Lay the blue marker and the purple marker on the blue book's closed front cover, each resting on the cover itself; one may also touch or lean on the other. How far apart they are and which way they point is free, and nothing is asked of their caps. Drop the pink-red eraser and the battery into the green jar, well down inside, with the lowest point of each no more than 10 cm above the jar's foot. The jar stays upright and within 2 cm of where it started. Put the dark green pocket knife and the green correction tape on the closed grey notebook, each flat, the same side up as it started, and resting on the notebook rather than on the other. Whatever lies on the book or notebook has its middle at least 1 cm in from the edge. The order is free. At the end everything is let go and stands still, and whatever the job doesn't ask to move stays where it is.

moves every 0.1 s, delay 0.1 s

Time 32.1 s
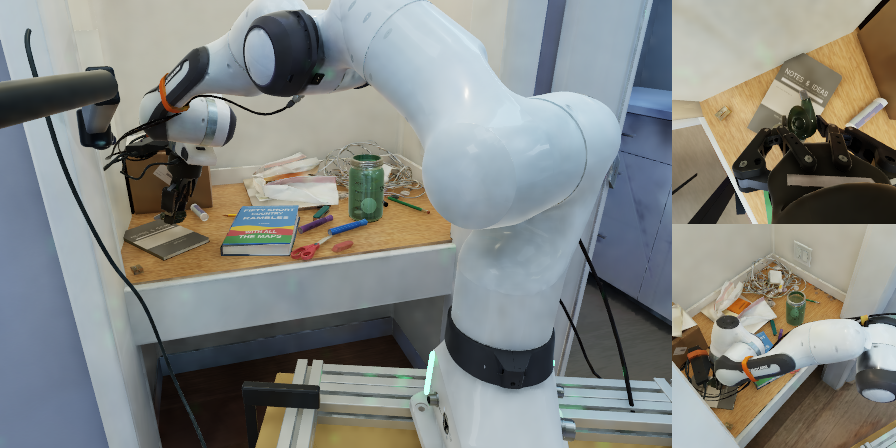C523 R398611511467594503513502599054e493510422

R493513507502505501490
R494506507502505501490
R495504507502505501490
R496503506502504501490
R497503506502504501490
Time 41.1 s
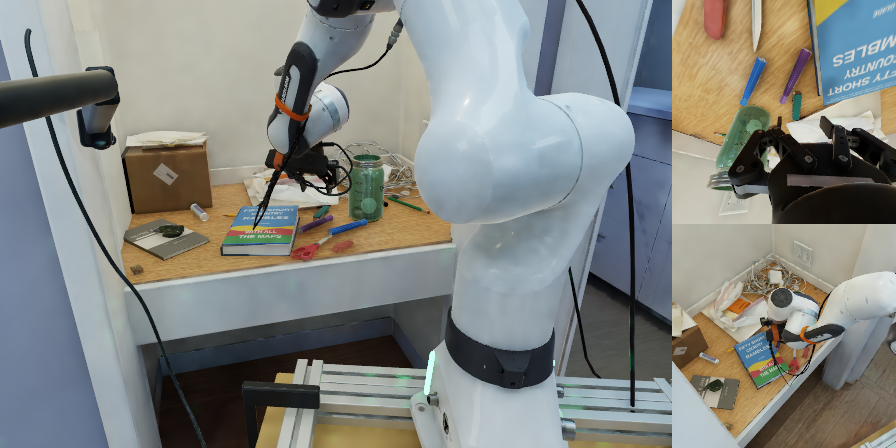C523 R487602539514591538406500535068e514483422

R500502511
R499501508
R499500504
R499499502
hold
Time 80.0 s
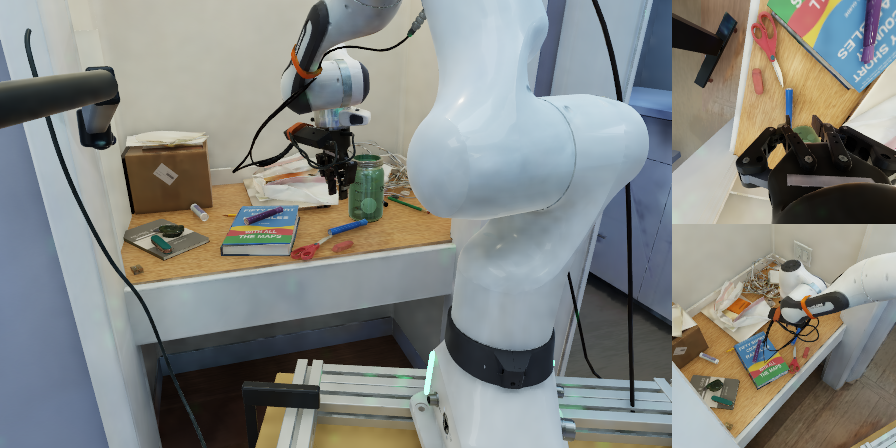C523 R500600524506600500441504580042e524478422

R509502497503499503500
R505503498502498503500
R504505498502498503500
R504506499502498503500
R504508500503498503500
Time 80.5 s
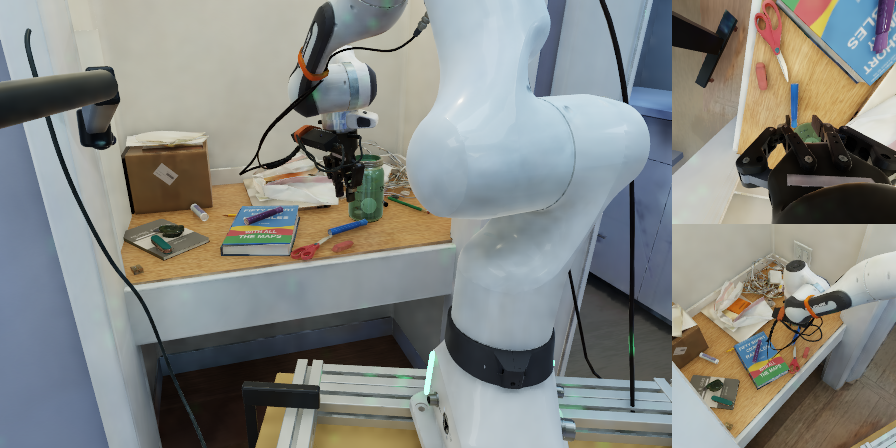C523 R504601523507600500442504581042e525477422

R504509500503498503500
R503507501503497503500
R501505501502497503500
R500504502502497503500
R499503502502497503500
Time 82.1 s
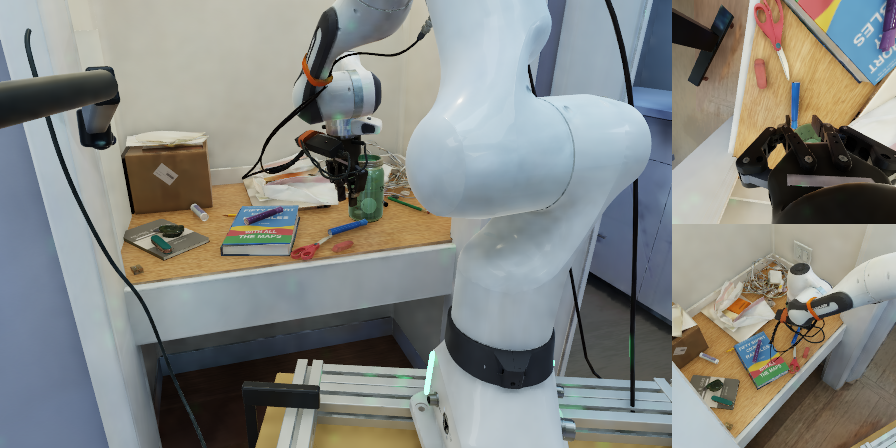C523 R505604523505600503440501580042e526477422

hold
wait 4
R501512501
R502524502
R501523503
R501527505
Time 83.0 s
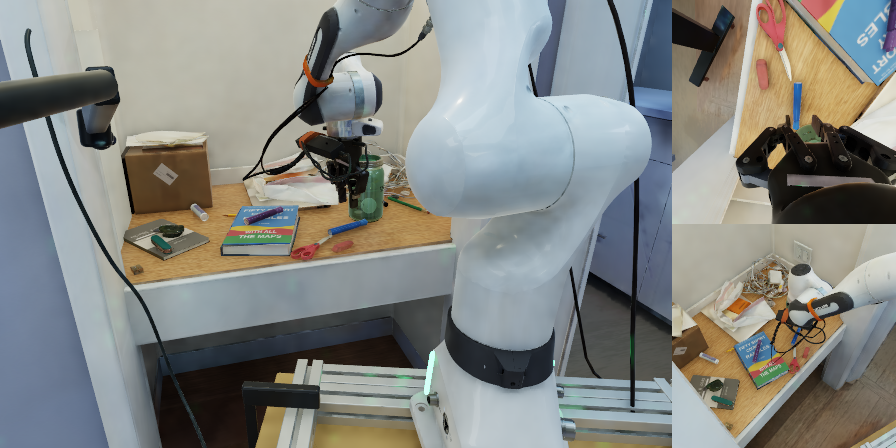C523 R506606522505600502440501580042e526477422

R500529506
R500523507
R500523507
R500521508
R499517508
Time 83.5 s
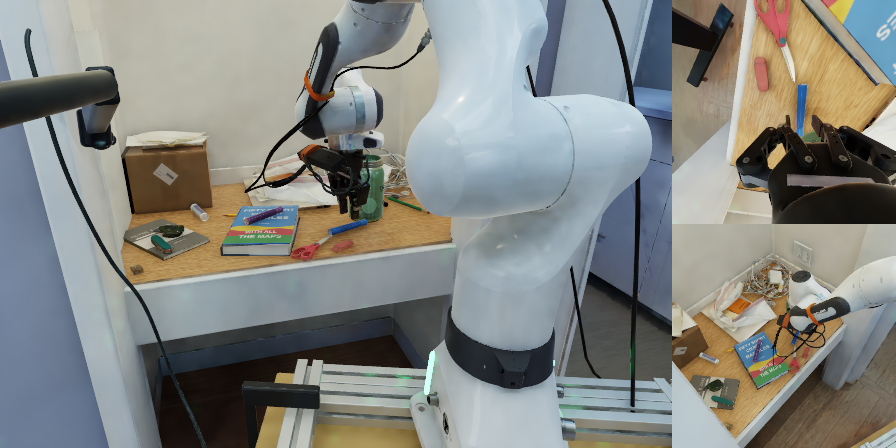C523 R507613521505600502440501580042e526480425

R499517508
R498516509
R498514509
R498514509
R498514509
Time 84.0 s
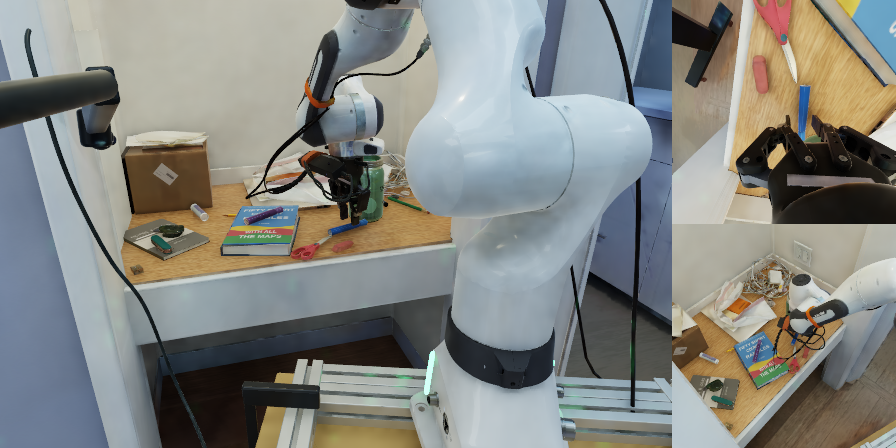C523 R507616521505600502440501580042e525482426

R498514510
R498514510
R499513510
R498513510
R498512510
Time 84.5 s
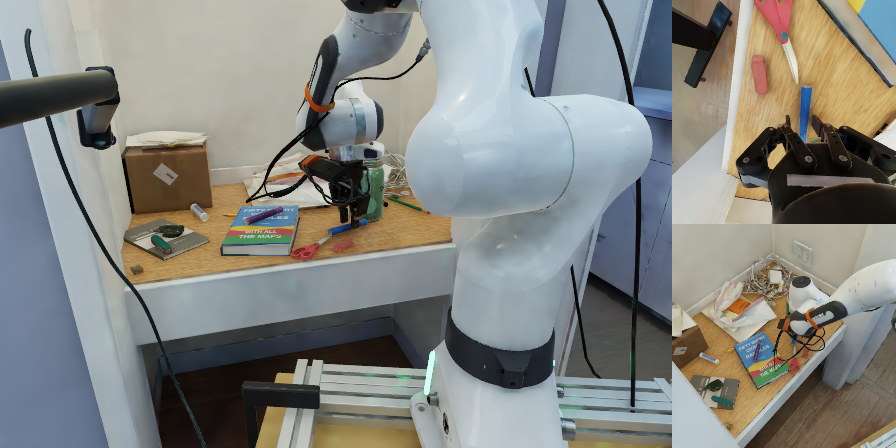C523 R507618521505600502440501580042e525483427

R498511511
R498510511
R498509510
R498508510
R498508510
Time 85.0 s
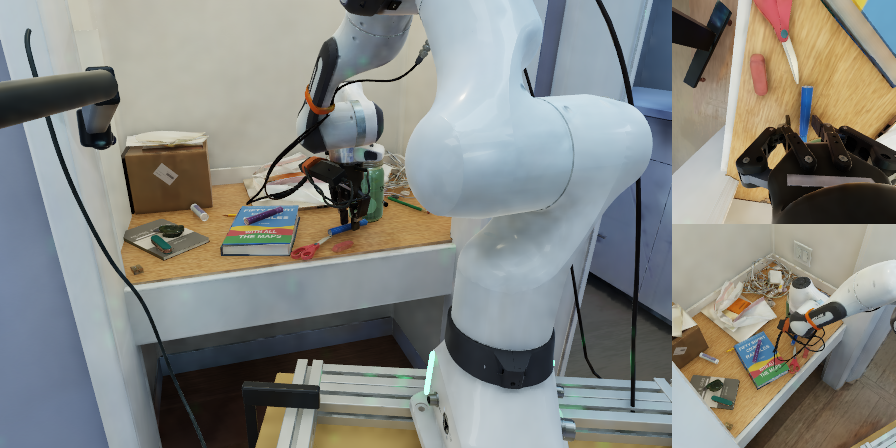C523 R507619521505600502440501580042e525484427

R498507509
R499506506
R499503504
hold
hold
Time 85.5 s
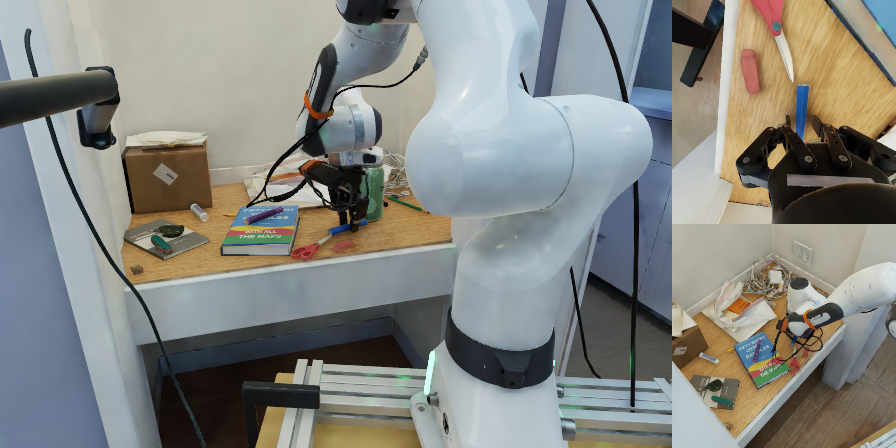C523 R506621524505600503440501580042e525486429

R500498499
R501498498
R501498497
R501499497
R501499497
R501499497
R501499497
R501499497
R501499497
R501499497
R500498497
R500498498
R500498499
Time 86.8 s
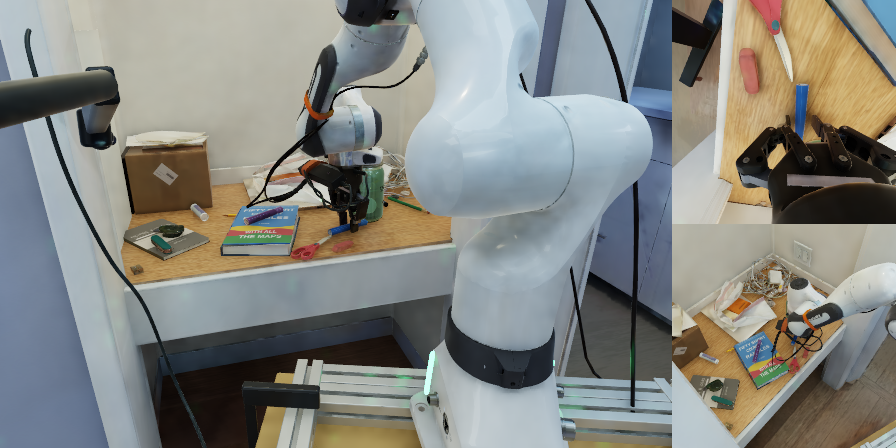C523 R506621524505600503440501580042e525487429

R500498499
R500498499
hold
hold
hold
hold
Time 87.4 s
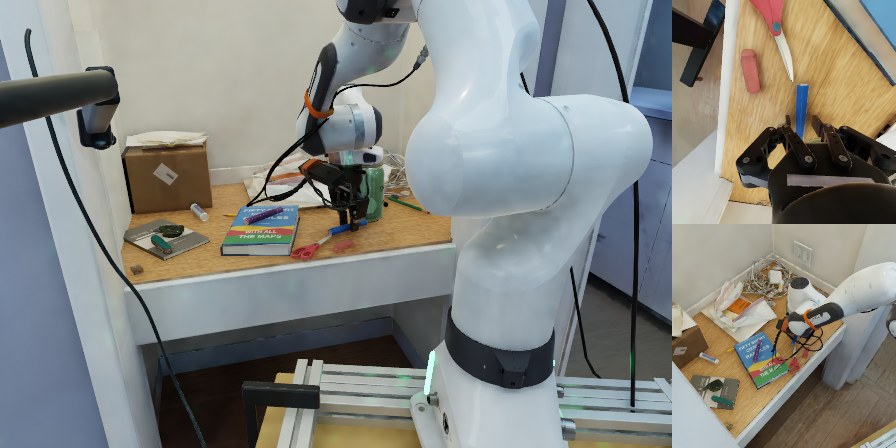C523 R506621524505600503440501580042e525486429

hold
R500500500500500500460
R500500500500500500460
R500500500500500500461
R500500500500500500470
R500500500500500500480
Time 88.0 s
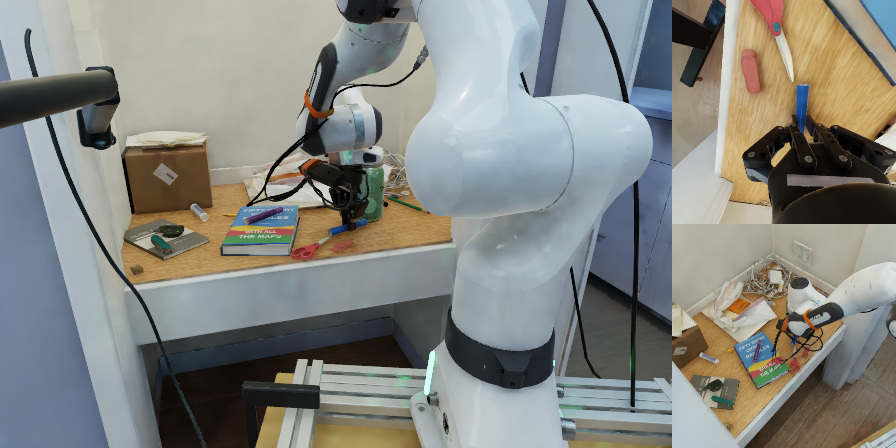C523 R506621524505600503440501580017e525485428

R500500500500500500483
R500500500500500500483
R500500500500500500483
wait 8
R498487496
R496474492
R485460481
R475450470
R467457463
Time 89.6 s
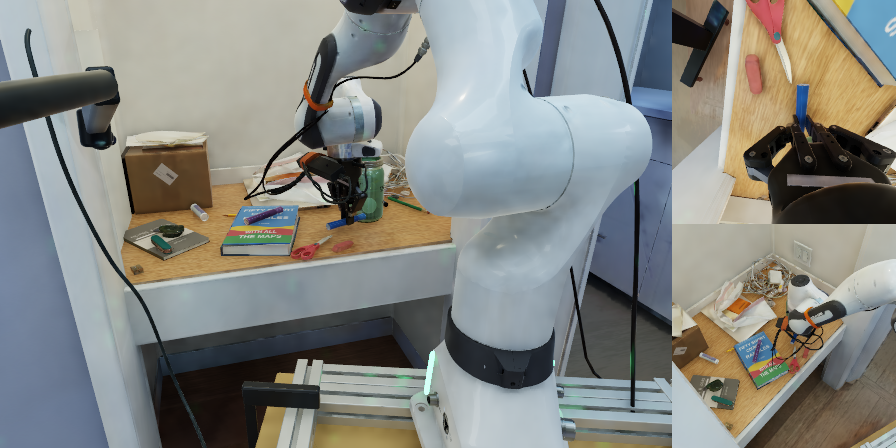C523 R504615522504600504440499580017e525482426

R463468460
R464479461
R478490471
R478494476499502498490
R475495479500502498490
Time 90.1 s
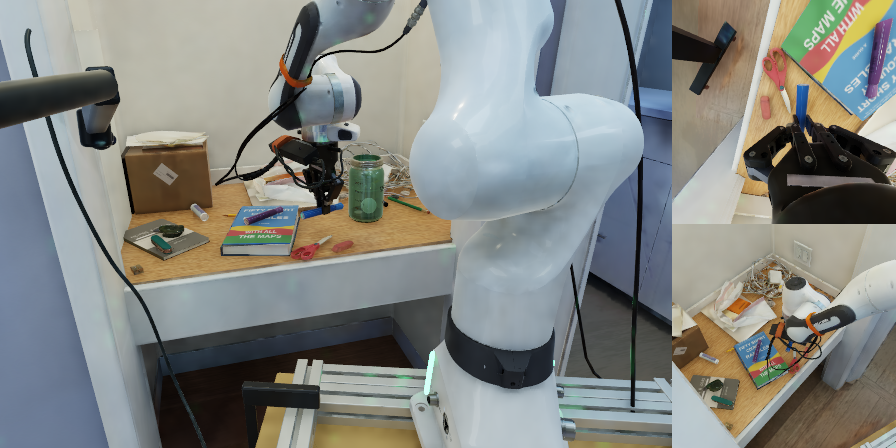C523 R490604510502600503439499579017e522473416

R469494479500502498490
R475495484500502497490
R471494488501502497490
R468493492501502497490
R463492494501502497490
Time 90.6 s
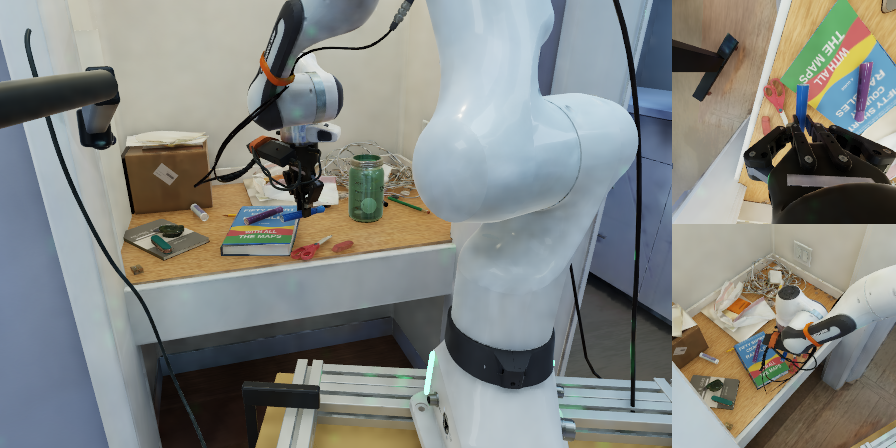C523 R478603503502600502439499579017e519471413

R471493497501502497490
R468494504501502497490
R466497510501503496490
R463499514501503496490
R463509516501502496490
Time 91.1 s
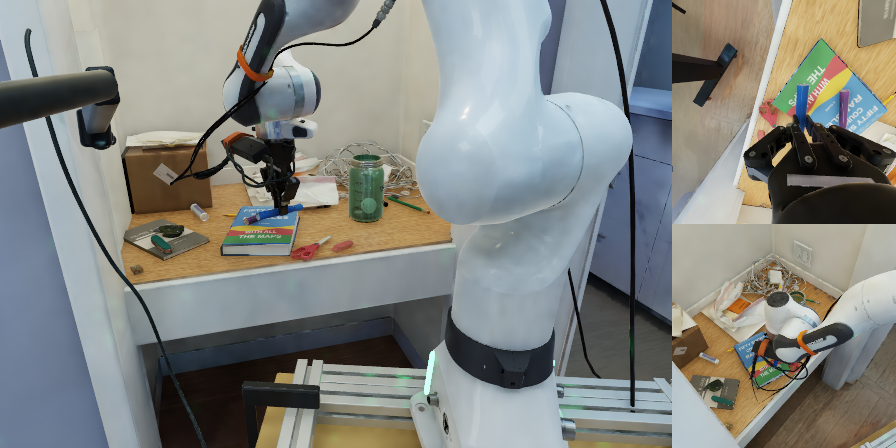C523 R464599500501600502439499579017e515472411

R468518517501502496490
R476522517501502496490
R484524516501502496490
R489523515501502496490
R492520513501502497490
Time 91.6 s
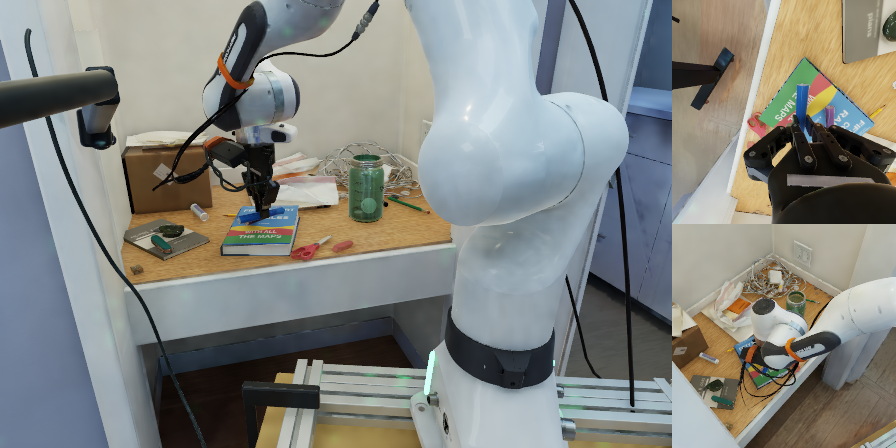C523 R455604501501600502439500579017e510477414

R493517512501502497490
R494515512502502497490
R495514511502502497490
R495513511502502497490
R496513511502502497490
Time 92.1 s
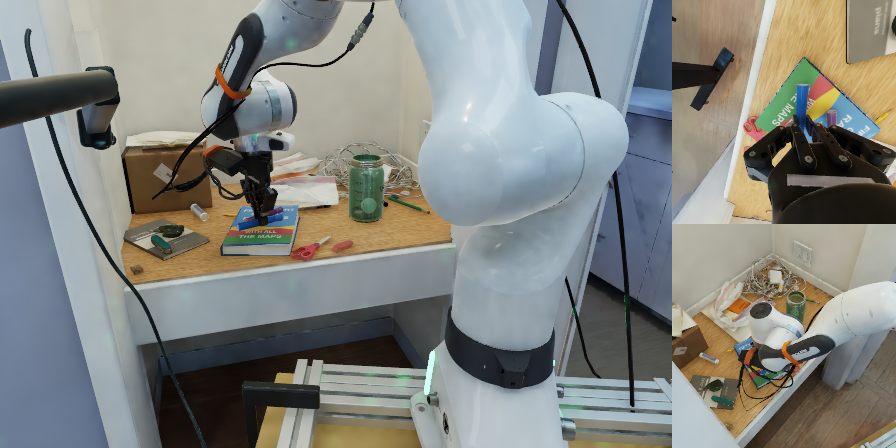C523 R454608501502600501439501579017e508480416

R496512511502502498490
R496512511502502498490
R496510511503502498490
R496508511503502498490
R496507511503502498490
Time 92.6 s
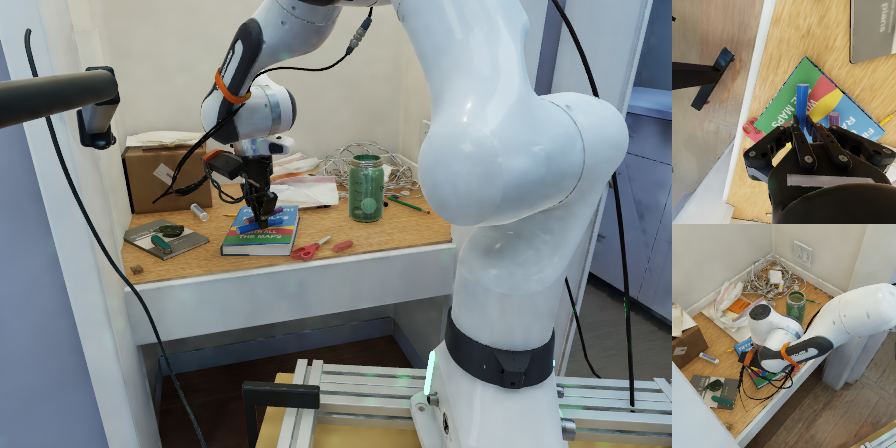C523 R454610501503600500439502579017e508482417

R495507511503502498490
R495507511503502498490
R496507510502502498490
R497505507
R499503505
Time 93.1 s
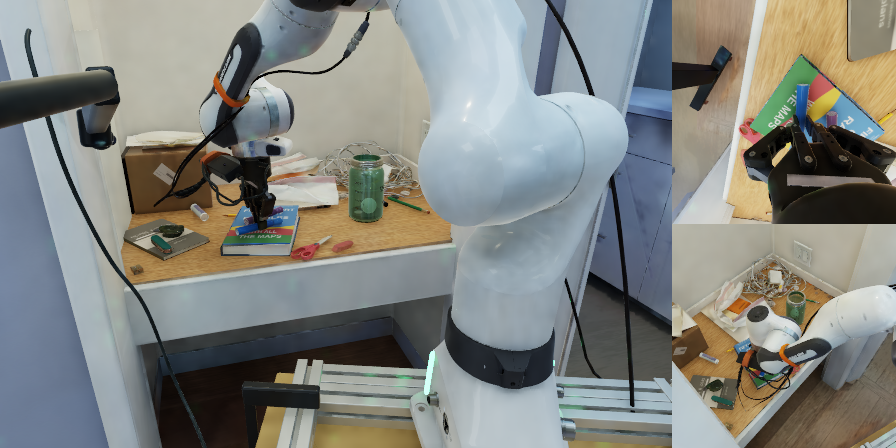C523 R453612504504600502440501580017e507483417

R500500502
R501498501
R502498499
R503498499
R503498498
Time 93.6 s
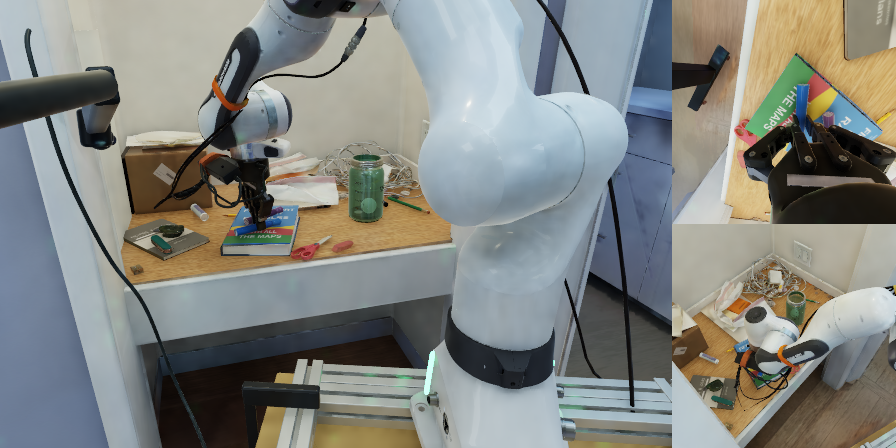C523 R453612505504600503440501580017e506485418

R503499498
R502499497
R502499497
R501499497
R502499497
R502499497
R502499497
R501498498
R501498498
R501498498
R501498498
R501498499
R500499499
hold
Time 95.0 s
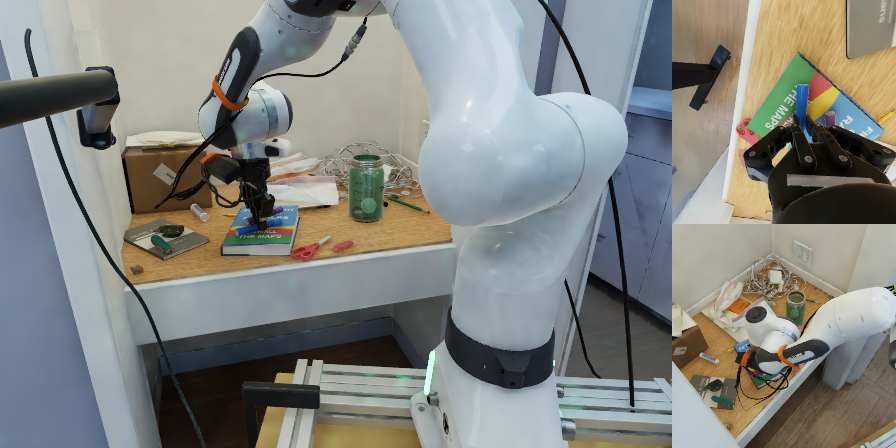C523 R453612504505600502441501580017e506484418

hold
hold
hold
R500500500500499501525
R500500500500499501525
R499500500500499501525
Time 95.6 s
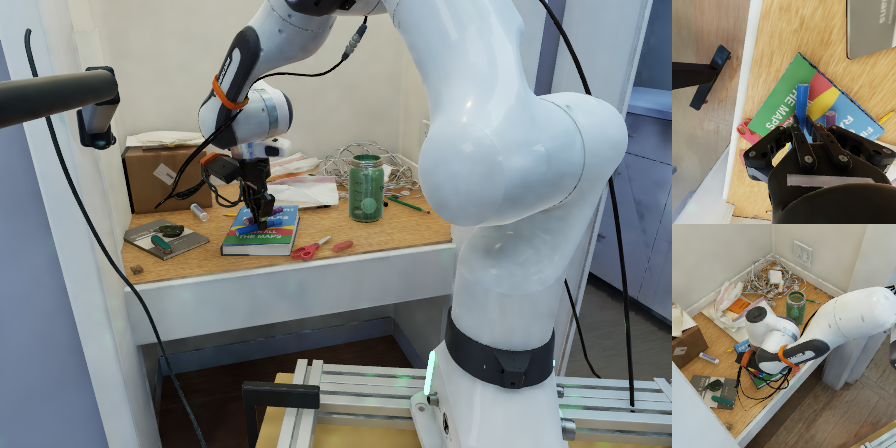C523 R453612504505600502441501580026e506484418

R499500501501499501516
R499500501501500501508
hold
hold
R499501502
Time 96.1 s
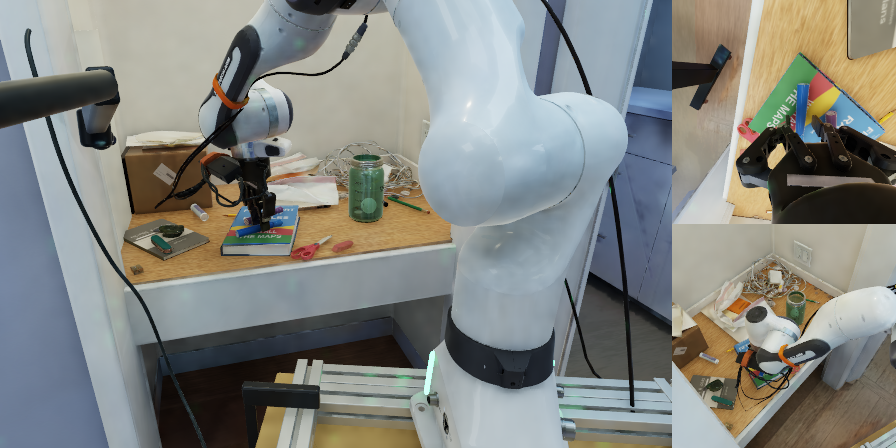C523 R453612504505600502440501580042e507484418

R499501502
hold
hold
hold
hold
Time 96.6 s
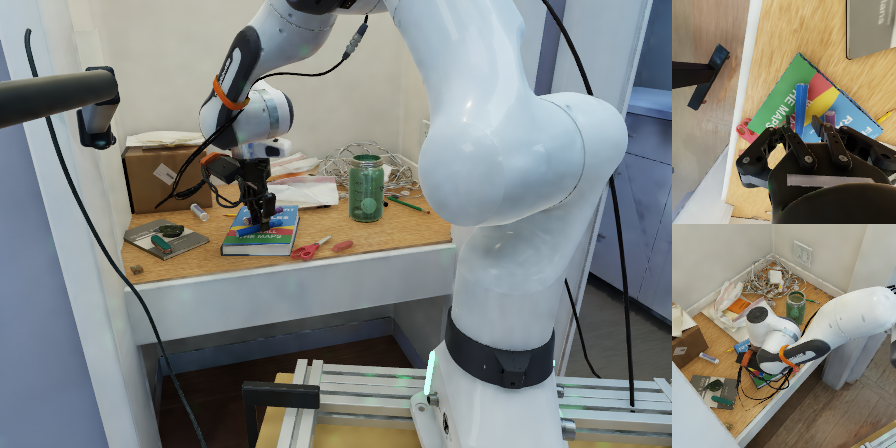C523 R453612504504600503440500580042e507483417

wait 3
R504483499
R509467499
R522463496499500500500
R536465491497499500500
R546472486496499500500
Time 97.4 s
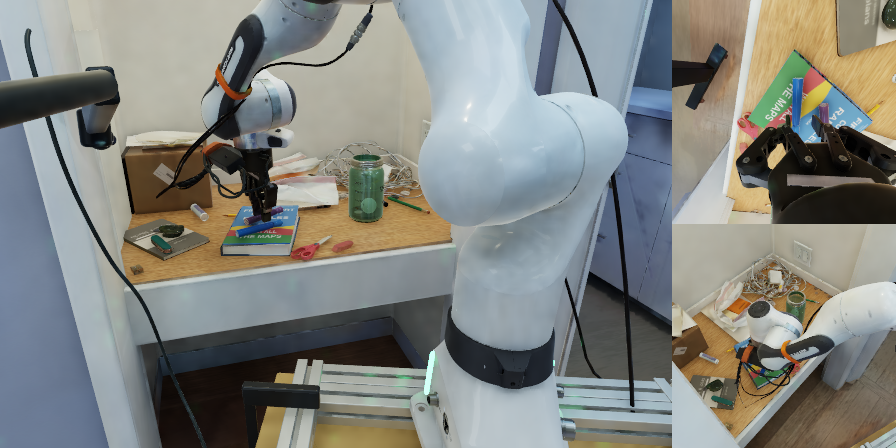C523 R457604506503600505440498580042e510479415

R538482486496499500500
R539490485496499500500
R539495485497499500500
R544498485
R536498489
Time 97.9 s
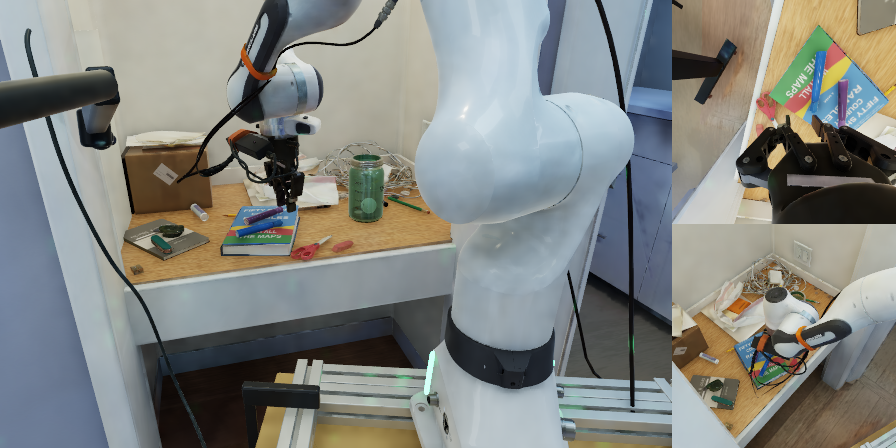C523 R473600503503600502440501580042e517471412

R537497490499499502500
R538496490
R542496490
R535496492
R532498492499499502500
